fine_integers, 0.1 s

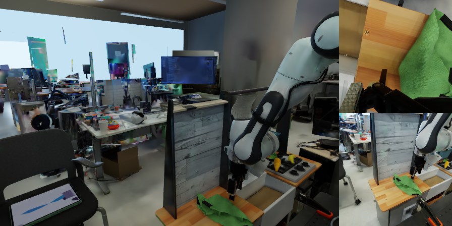R 561 -32 84, -1 1 -100, -33 94 1, 85. Camera 115 603 636, 81 -53 -25, -54 -84 0
56109,-3241,8377,5314,-30880,-130,8500

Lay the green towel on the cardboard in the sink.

57257,-2135,8074,6366,-30759,-43,8498
